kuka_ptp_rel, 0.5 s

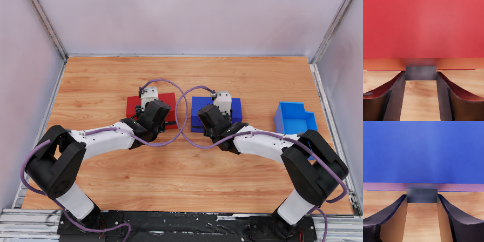R joints 42 93 50 -6 32 32, 336 -105 73, 78 -2 -62, -3 -100 0, 40. L joints -40 92 50 -5 -34 -32, 347 126 77, 78 8 -62, 11 -99 0, 40. Camera -184 -10 942, 53 3 -85, 3 -100 -2

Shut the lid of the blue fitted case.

R: PTP_REL {A1 -0.03, A2 0.55, A3 -0.72, A4 -0.61, A5 -0.35, A6 -0.23}
R: GRIP(36.9)
L: PTP_REL {A1 0.05, A2 0.42, A3 -0.93, A4 -0.35, A5 0.54, A6 0.26}
L: GRIP(36.4)
